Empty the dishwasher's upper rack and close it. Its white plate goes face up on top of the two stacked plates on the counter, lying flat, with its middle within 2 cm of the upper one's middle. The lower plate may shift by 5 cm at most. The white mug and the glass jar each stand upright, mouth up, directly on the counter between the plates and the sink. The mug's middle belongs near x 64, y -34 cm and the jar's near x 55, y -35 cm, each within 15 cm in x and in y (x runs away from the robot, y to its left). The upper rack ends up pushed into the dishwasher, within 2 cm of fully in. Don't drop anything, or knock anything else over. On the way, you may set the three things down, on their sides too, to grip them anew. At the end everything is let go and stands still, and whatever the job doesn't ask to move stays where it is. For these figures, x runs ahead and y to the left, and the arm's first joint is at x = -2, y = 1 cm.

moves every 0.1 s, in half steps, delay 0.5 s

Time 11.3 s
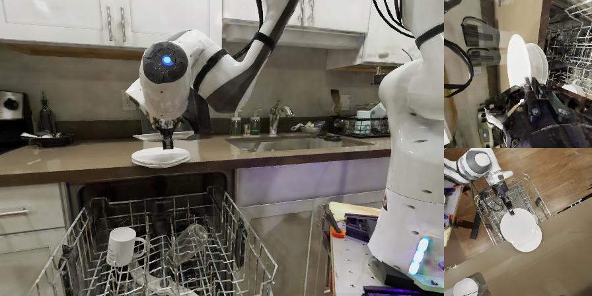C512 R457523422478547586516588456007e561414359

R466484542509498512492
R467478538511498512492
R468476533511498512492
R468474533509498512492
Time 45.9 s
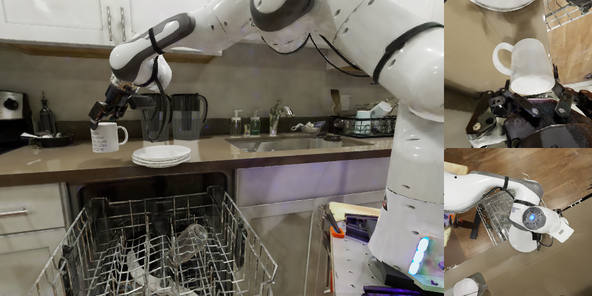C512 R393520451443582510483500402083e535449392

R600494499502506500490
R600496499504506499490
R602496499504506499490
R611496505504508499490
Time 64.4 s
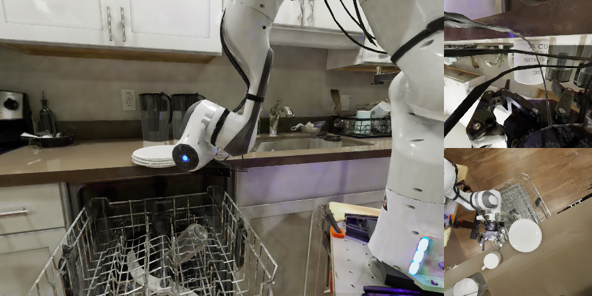C512 R499529469523501597403500523083e543429373

R495534524505496503500
R494532522503496505500e491526533
R494530522503496505500e493524534
R496528521503496505500
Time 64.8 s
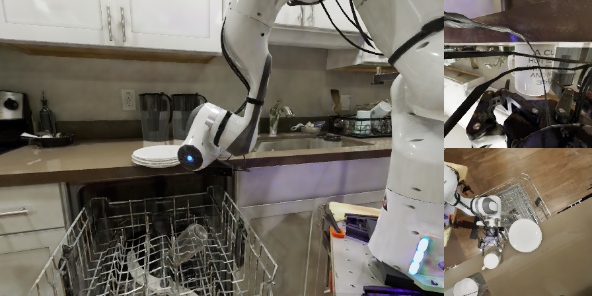C512 R501531476524502597403502524083e542430376

R498528521505496505500
R498528519505496505500
R497524513505496505500
R496520511505496505500
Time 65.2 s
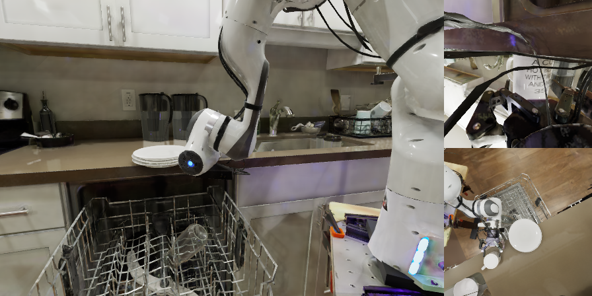C512 R501535477524502597403503524083e540433378

R496516509505496505500
R495512507505496505500
R495510507505496505500
R495510507505496505500
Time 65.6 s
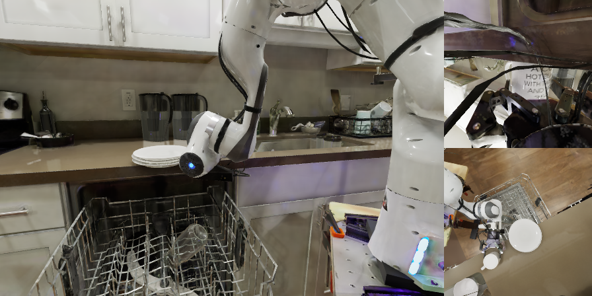C512 R501537479524502597403503524083e539434380

R497508507505496503460
R499506504504498501460
R498502502502498502460
R498502500500500502460
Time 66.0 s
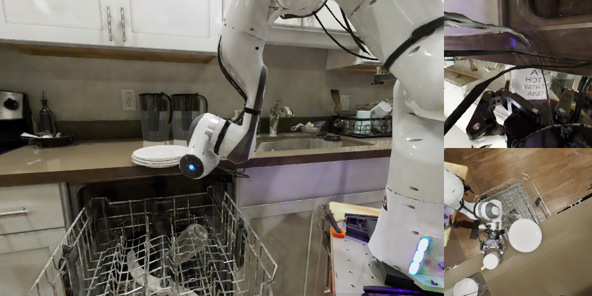C512 R501538480523502597403502523083e539435381

R500502498500500500460
hold
hold
hold
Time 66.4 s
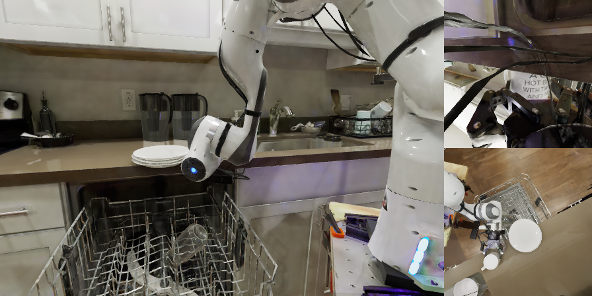C512 R501539481522500598402501522080e538436382

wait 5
R500494498499498496490
R500486498499498494490
R500470498497496484490
R500454498495496475490
R501440496492494463490
R503430493490492455490
R506430491491490449490
R508432490492490444490
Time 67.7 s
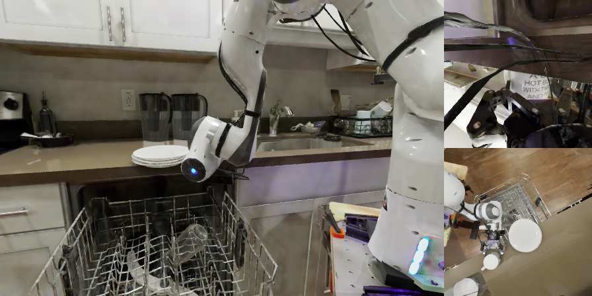C512 R501539481522500598402501522080e538436382

R512440489492490442490
R512446489492490442490
R512448487492488442490
R510448488494488442490
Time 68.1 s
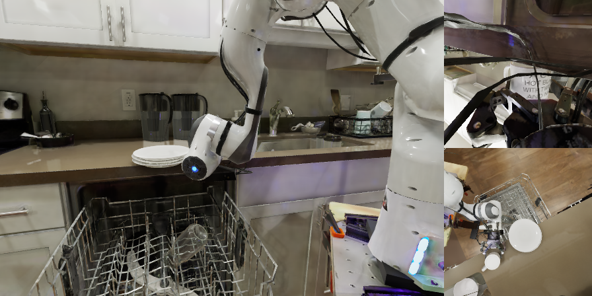C512 R500537481519500598403517519080e540435382

R510446488494488442490
R512446487494490442490
R510446488494490442490
R510446490494490442490
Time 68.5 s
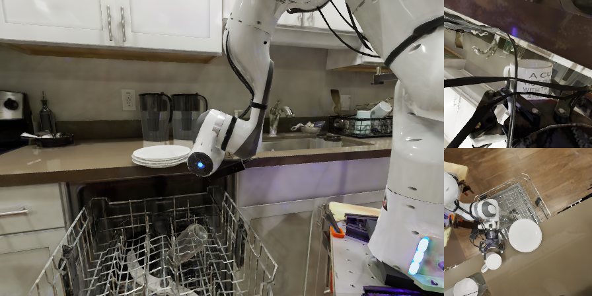C512 R500534480515499599410542514080e542432380

R509446492496490442490
R507446496498490441490
R506448501500490441490
R505450503500490443490
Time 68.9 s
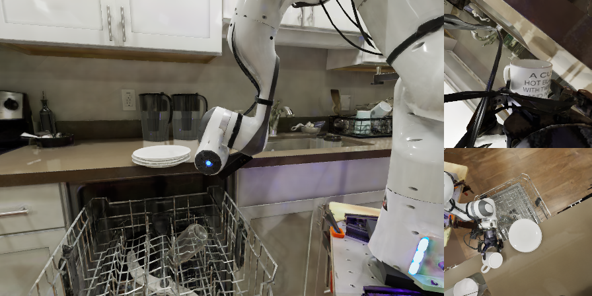C512 R500532478509499600425565508080e544429379

R505450505500490443490
R503450505500490443490
R503450505502490442490
R503450505502490442490
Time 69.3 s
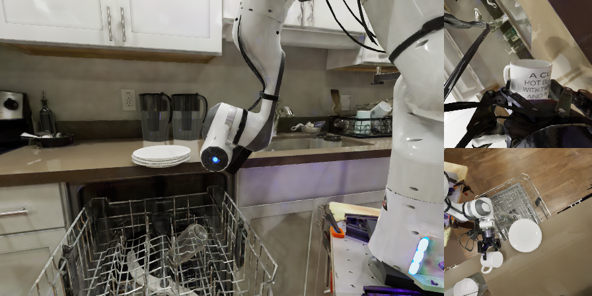C512 R500529478504499600445584503080e547427378

R505450503502490442490
R505450503502490442490
R503450503502492442490
R503450503502492444490
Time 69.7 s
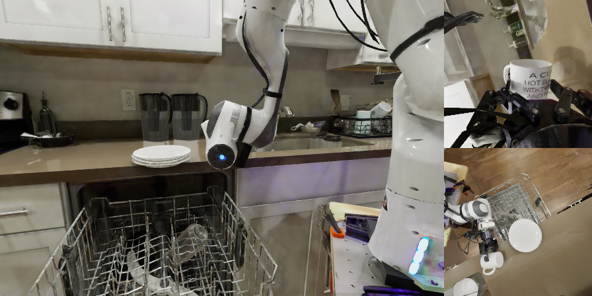C512 R499528479499499600470595501080e548425377

R501452506502490444490
R499456506504490444490
R496462511506490443490
R494466511509492445490
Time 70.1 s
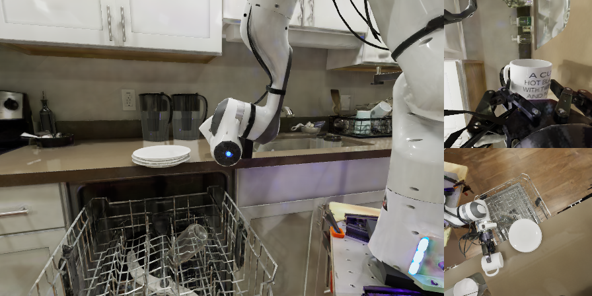C512 R498526481494499600498600501080e550424377

R489472515509492445490
R485474517511492445490
R480478521511490445490
R477482525513490446490
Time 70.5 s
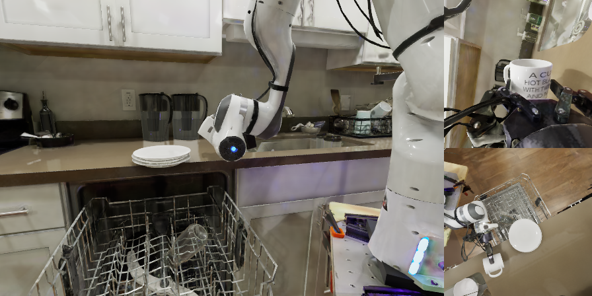C512 R497524483489500599525597503080e552423377

R475484528513490446490
R476486530513492446490
R474486530513492444490
R472484531513492444490
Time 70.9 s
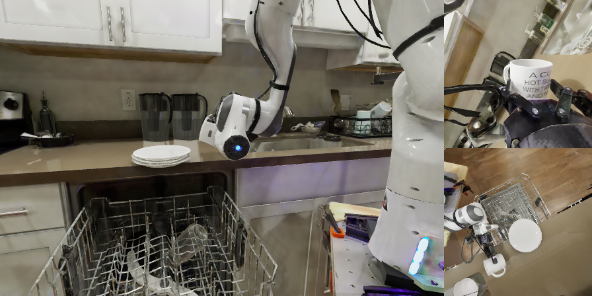C512 R496524484484499599550586508080e552423377

R471484529513490444490
R473484528513490446490
R476490523515490446490
R476494521515492448490
